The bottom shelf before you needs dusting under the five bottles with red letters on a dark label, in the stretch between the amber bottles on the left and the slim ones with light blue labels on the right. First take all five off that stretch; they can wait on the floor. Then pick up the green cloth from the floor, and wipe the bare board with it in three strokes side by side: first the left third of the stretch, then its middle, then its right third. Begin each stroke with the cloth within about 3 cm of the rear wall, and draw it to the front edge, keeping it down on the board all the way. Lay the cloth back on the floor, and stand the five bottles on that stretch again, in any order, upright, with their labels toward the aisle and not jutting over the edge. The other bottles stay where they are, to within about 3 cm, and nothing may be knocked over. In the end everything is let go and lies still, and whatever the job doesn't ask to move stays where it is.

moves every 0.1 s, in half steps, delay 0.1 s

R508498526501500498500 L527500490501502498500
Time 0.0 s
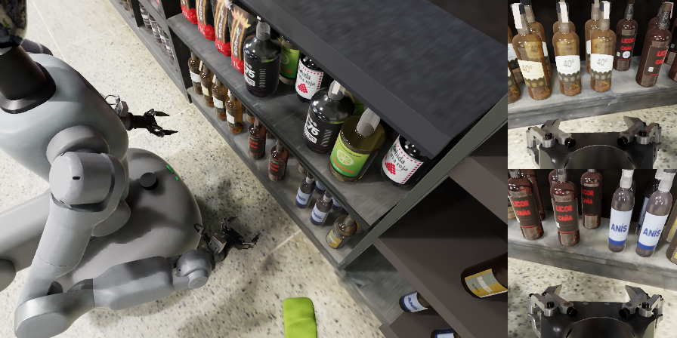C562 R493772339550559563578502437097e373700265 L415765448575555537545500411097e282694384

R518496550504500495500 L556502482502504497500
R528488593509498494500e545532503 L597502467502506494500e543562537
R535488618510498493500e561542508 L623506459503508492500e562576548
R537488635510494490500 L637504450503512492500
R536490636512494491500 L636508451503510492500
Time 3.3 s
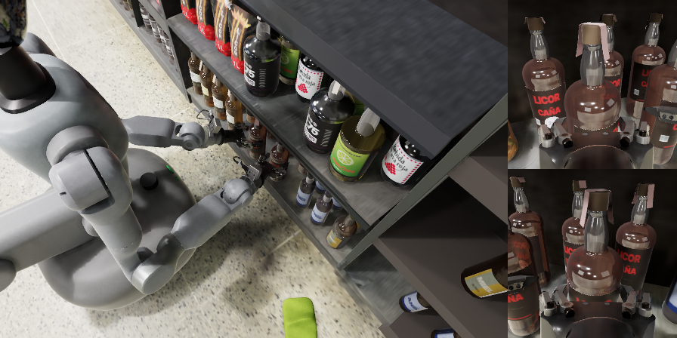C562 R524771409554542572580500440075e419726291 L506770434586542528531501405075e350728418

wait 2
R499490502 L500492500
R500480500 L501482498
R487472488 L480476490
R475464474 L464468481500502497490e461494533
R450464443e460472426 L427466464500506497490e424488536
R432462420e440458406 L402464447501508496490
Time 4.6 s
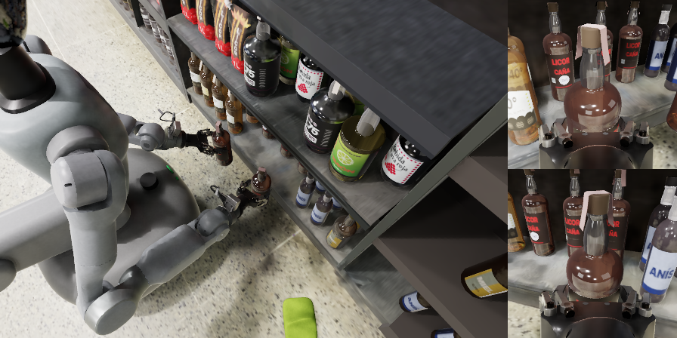C562 R507772377555546570578502437075e401712266 L467773430586546521523500403075e315717428

R591510383502512494490 L428486621503502492490
R590516385501512496490 L430490615503502492490
R593512385502512494490e518500496 L429496616502502494490e448442536
R594510386503514492490e524504501 L426500620e456444532
R598508388503514492490 L427500622502502494490
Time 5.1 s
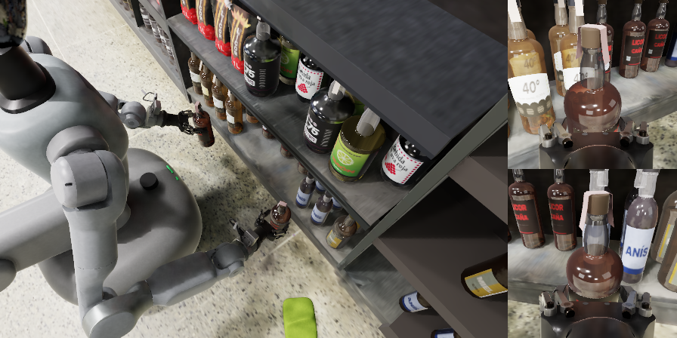C562 R525781348562546564571502430075e405710262 L445777458587545518521500402075e299701442

R585522401502510494490 L428500624505502494490
R580532412500508493490 L426502627504502495490
R560542440502504494490 L426504624
R547546460502502494490 L424504626504502495490e494478515
R529530484 L432520616505502496490e506504505
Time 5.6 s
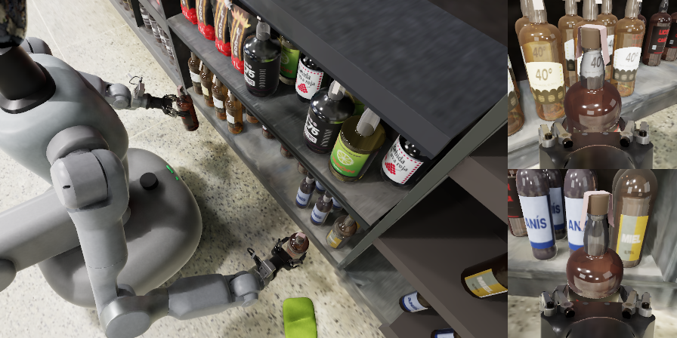C562 R540794327566545560566501425075e414712265 L424782486588544515517499401075e294691450

R520514497 L439534609505500496490
R515498504502500497523 L462546581504498495490
R506498502501500498522 L479550562502496494490
R483492483500500500520 L499536529
R462488464500500500508 L507520518
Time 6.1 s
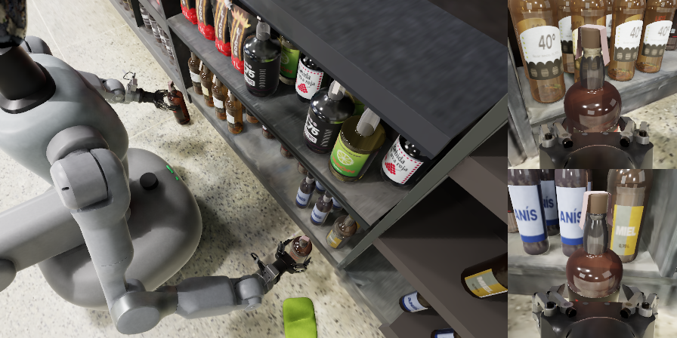C562 R543798326567543560566500425092e417713267 L411796503589544515517499401075e299696449

R432482437 L512500514504500495523
R419472425 L507498508503500500523
R432476434e434468468 L476494499502500501520
R455480457e452480484 L452488492501502498507
R481482481 L414484486
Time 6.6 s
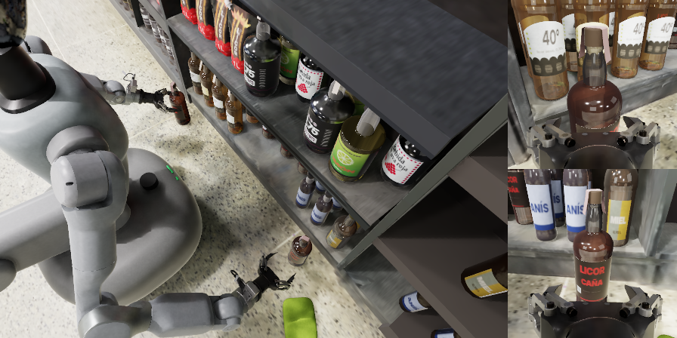C562 R526795311567544560567501425095e404707259 L408797504589542515516501401096e300697448

R493492492 L393478483
R500492503 L406482485e449466475
R502494501 L440486488e464482471
R502494501 L476488495
R502494501 L496494499
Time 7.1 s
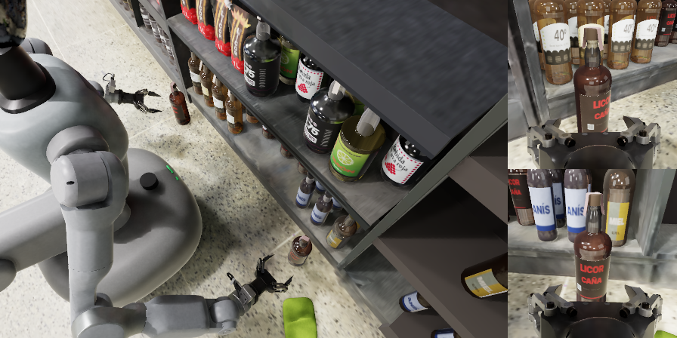C562 R525794310567543560566500425095e402706258 L388794501589542515516501401096e290690445

R502496501 L507494500
L506494499
L506494499
L504496501
L503498502
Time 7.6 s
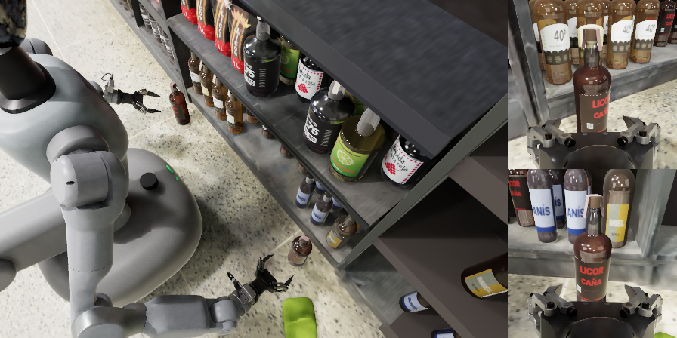C562 R525793310567543560566500425096e401706258 L387793501589542515516501401096e289689444

hold
hold
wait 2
R488484516 L514486481500498500500
R478470533500502500500 L527472463500496500500
R461444566501504498500 L552450426500496500500
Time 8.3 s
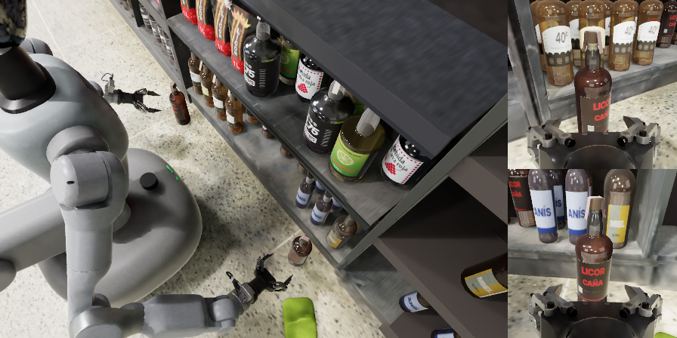C562 R523792311568543559566500425096e399705258 L389791500589542517519501402096e287688443

R452424589501506498500 L571434408500494500500
R446416607 L584422390498496496500e462472464
R448416614504502498500 L587420390498496496500e471486459
R455426621 L589428399500494497500
R460436627503502500500 L597432400500496497500
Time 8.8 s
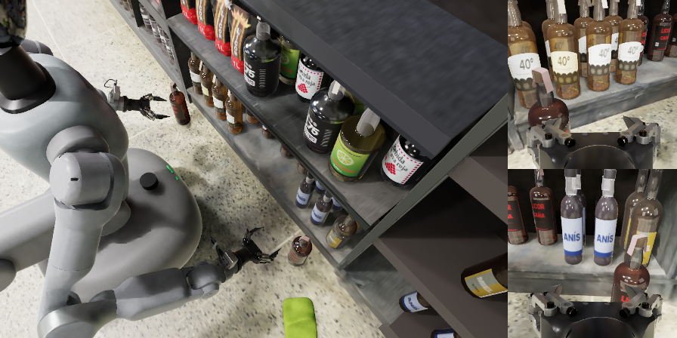C562 R512775332570544556562500422096e385702259 L405777479587543524526501403096e280682437

R470448635 L603444402
R477454642 L609452404498498496500
R487466645e530544537 L616462414e538578459
R492474646e545550541 L619472414
R509482643503498500500 L620478422
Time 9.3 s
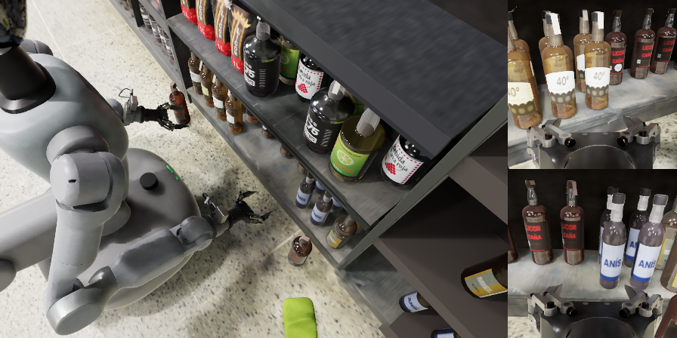C562 R507766363572543555561500421096e384709269 L430768457586543526529501404096e285694428

R528486637503500500500 L619482424
R562498618503504500500e587564577 L619482424
R584508602502506501500e607554574 L619484424
R601516579 L620490435501496498500e604578443
R604520567497504500500 L623492444501492498500e617572440
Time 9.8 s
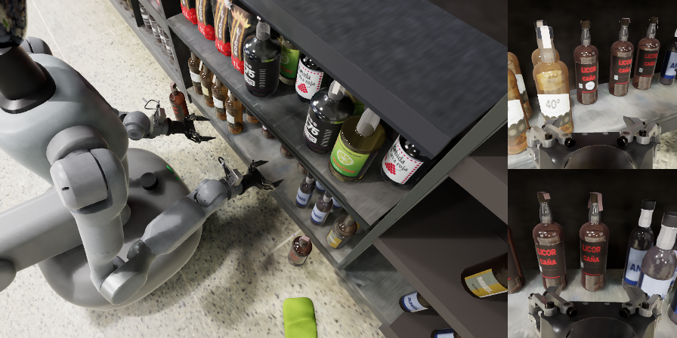C562 R521764393573542553559501419096e403723286 L460764439587542527529501404096e306715419

R582520543497506500500 L626502481500480500500
R555514536e569506528 L628508515500472500500
R525512516e551496495 L618516545500466500500e652536476
R512504504 L606524566500464503500e652520493
R501504498 L578522556500472503500
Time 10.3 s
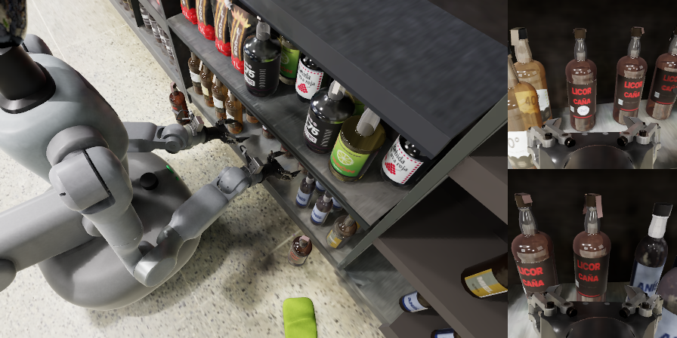C562 R536766402575543551556501417096e419727296 L491764441579541546551500414096e339728406

L554518538499480502500
Re518494486 L520516520500490503500e538498516
Re518494486 L504506508e512498524
L498504499
hold
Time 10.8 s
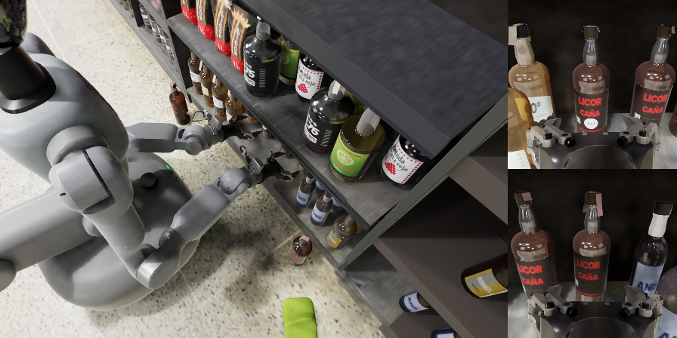C562 R536767401574543551557500418096e421726294 L500766448572542555561500420096e355729407

hold
hold
hold
hold
hold
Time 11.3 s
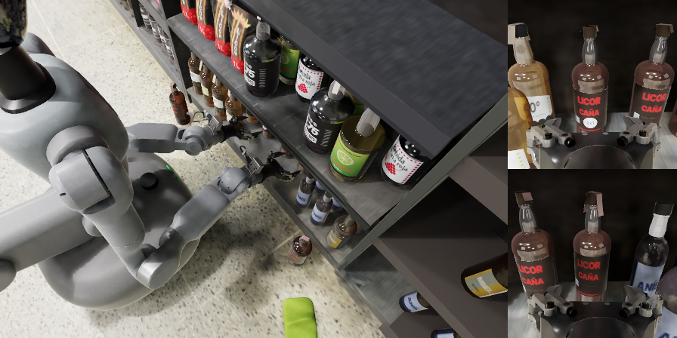C562 R536767402574543551557500418096e422726295 L500766448572542555560501420096e356728408

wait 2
R518506516 L520506517
R539512531 L541510533
R563514549 L565514550e567488554
R574520558 L577520557e581480565
R571518552e571492555 L570516560
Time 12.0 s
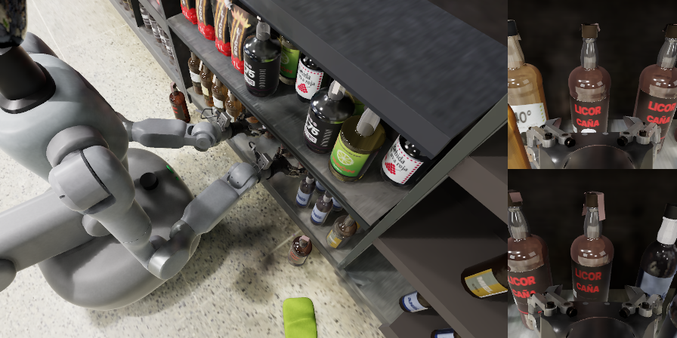C562 R546768408575542551556500417096e429727301 L510768455572542555561499420096e364727413

R558520543e564488545 L559518548
R534518525497500500460 L535514526499500502460
R514510511499500502460 L516506515499500502460e522484541
R499508504499500502460 L503506502499500502460e505490536
R499504502500500500460e507498498 L503500500502502501460
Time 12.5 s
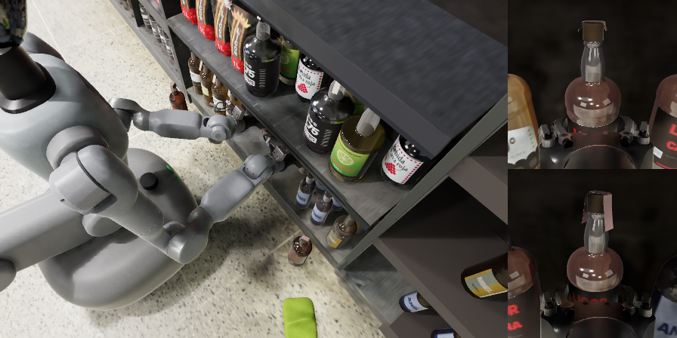C562 R557770416575542551556500417074e440725310 L520770463572542555561500421075e376723422

R499504502500500500460e506498495 L500500497500500500460
R497504500500500500460 L500500500500500500460
R497504500
R497504500
R497504500
R497504500
R497504500
R497504500
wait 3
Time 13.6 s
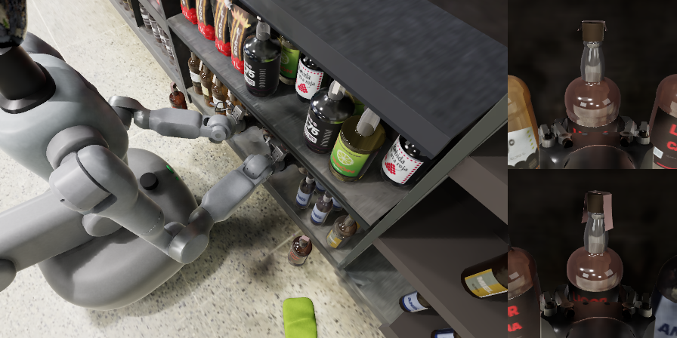C562 R557770416575542551556500417074e441725310 L520770463572542555561500420075e376722424

hold
R497492500 L500490500
R498482499 L500480500
R480476487 L484474485501504498490
R466468475 L469468472502508497490e456502539
R435468450e458500422 L437466444501514496490e417506548
R412466430e438494399 L418466419502522494490
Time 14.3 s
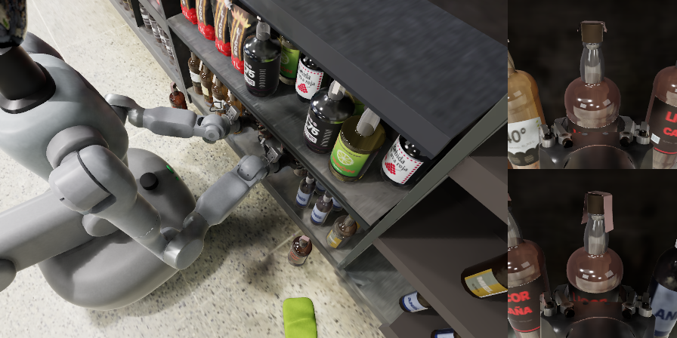C562 R549770412574545550556500417074e436725304 L513770460573545552558502418075e368723428

R397466421 L405464403500524493490
R390464423 L403464399500524493490
R392462420 L400462403500524493490
R397462421 L399462408499524492490
R425480407504490495490 L392472447499520492490
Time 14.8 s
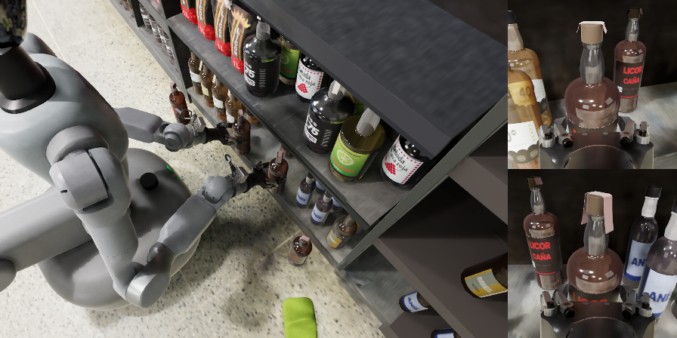C562 R520770391574545550556500417074e417720279 L485770438581545537540502409075e338722435

R450498396504480495490e460422386 L386482486500518493490
R512526382500472493490e509422400 L398496554502508494490e393440540
R562532389503466490490 L416504590500502493490e412440535
R589540399502472487490 L427506612502498491490
R585556406500478490490 L425512618503498492490
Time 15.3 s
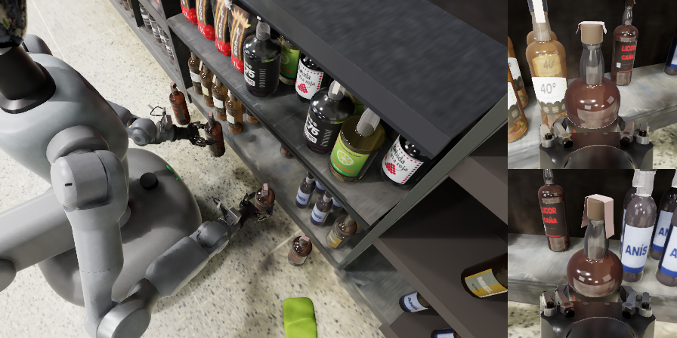C562 R512782366560546566573503432073e414705257 L457775443585545528531500405075e311709444

R562556444502486494490 L423520614
R555548463502496491490 L426522614
R538526493503500492490e510528530 L434532606
R523510509505500494490 L443542597e484488498
R512504507502500497524 L460554570e499512484
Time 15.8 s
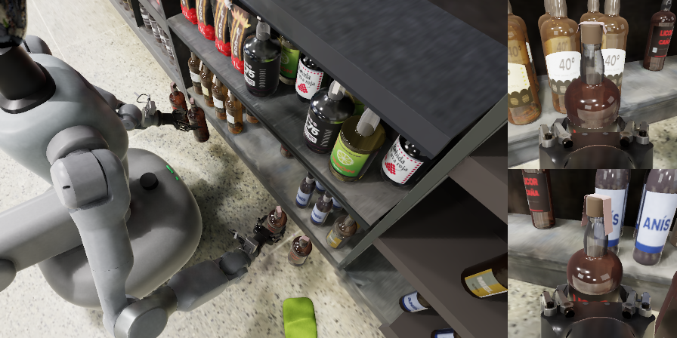C562 R521797354555544571579500438073e422706258 L437786469586544528531500405075e302696452

R507504500500500500524 L477558555
R488496479500500500521 L499538529
R475480464501500498508 L508516516
R451474432 L514496508502500494523
R442462417 L509496504501500498523
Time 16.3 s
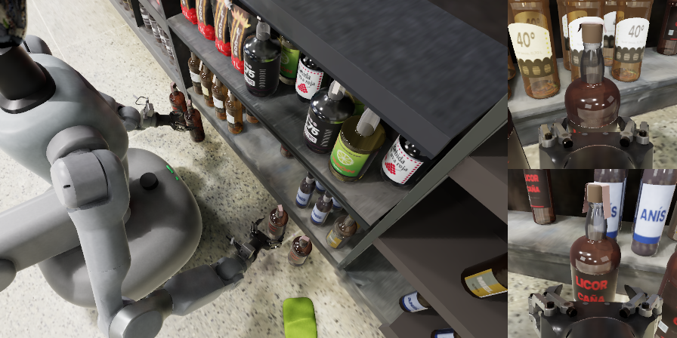C562 R516798348555544571578502438095e419704256 L431798477586543529531500405075e303700449

R452468430 L482490494501500498520
R472472454e470468473 L453488483501500498507
R496474485504498495500e484488491 L414486469
R506482499 L394478461
R510486507 L411484466
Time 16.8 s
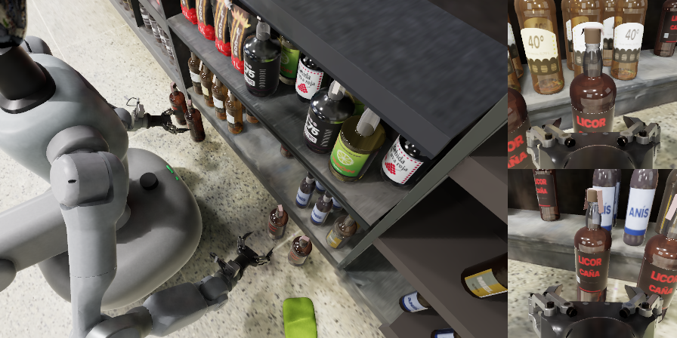C562 R506795334555544571579501438095e411695248 L420795474586541529532501405096e297695449

R511488506 L440486473e461468486
R510488507 L475488487e477488483
R508488506 L492496497
R508490506 L506494499
R505492506 L503496500
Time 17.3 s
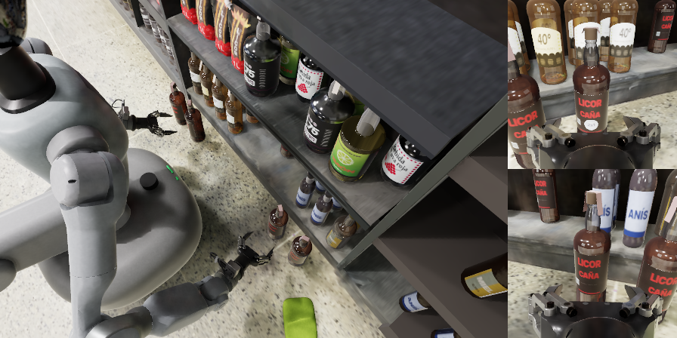C562 R507794334555543571579501438096e411695248 L408793470586542529532501405096e290688448

R502496504 L503496500
hold
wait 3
L515484479
L530468463500502500500
L556438432
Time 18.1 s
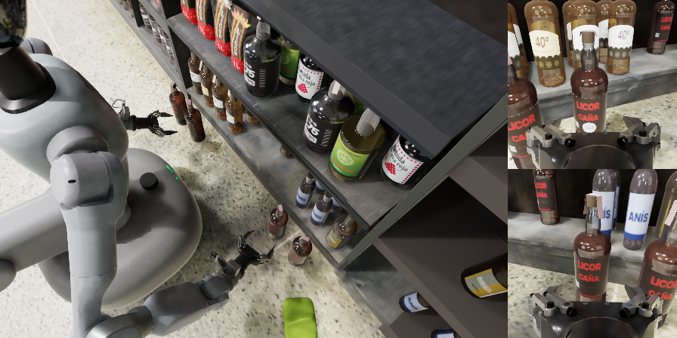C562 R507793335556543571579501438096e411695248 L411791468586542529532501405096e290688448

L569422414498504499500
L587414400497506498500
L590420405
L606426414e518556456
L615436418e532576447
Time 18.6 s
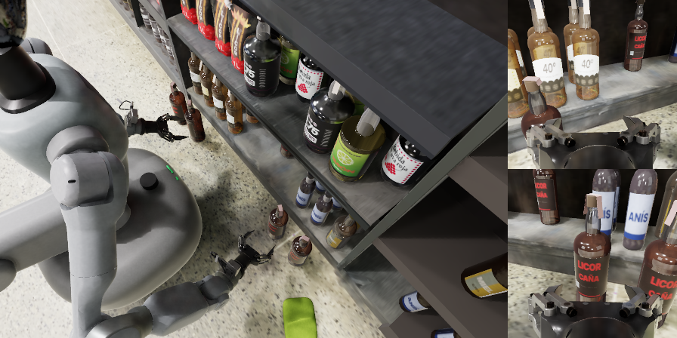C562 R507793335556543571579501438096e412695248 L429774448586543527529502404096e292691446

L625448438
L630460445
L635472453
L637482457
L638492468e619578446
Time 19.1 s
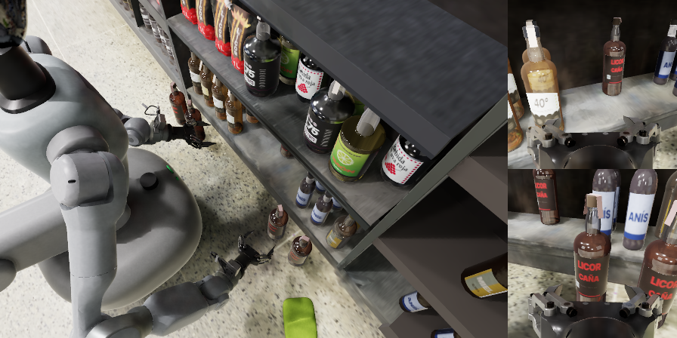C562 R507793335556543571579501438096e412695248 L461764433587542526529501404096e309712433

L641498475e626566447
L638510488499496502500
L640514496
L638522498
L638524502
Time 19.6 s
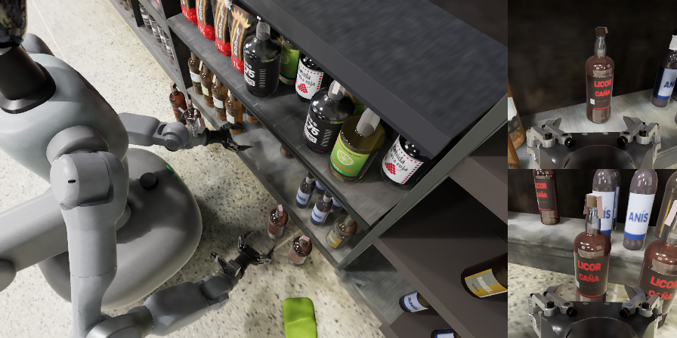C562 R507793335556543571579501438096e412695248 L497763428587541527530500405096e341726423

L602524503e610494509
L570520502502498501500e580488519
L532518501
L511510496
L498508499
